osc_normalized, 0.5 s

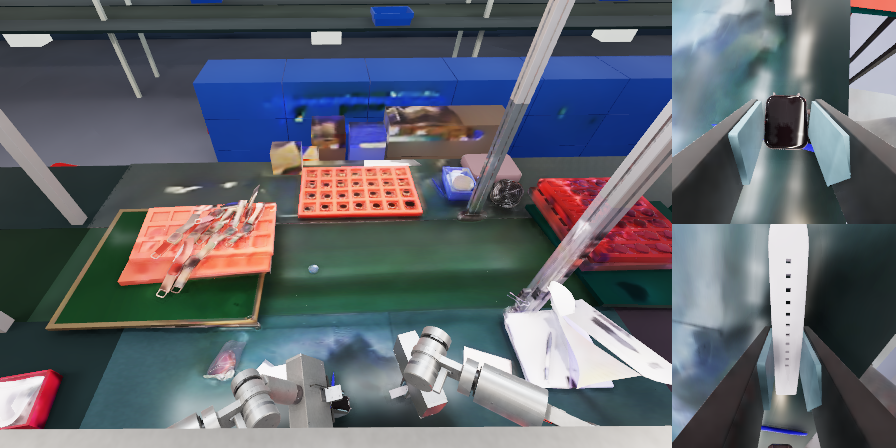R 316 -178 36, 0 0 -100, -97 -25 0, 17. L 279 -3 54, 10 -56 -82, -99 -17 0, 34. Base. Camera 73 2 876, 69 0 -73, 0 -100 0

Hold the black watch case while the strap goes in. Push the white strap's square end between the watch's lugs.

[-0.031, 0.028, -0.001, 0.001, -0.007, -0.077, 0.73, 0.010, -0.152, -0.018, 0.004, -0.001, -0.009, 0.30, 0.000, 0.000, 0.000]
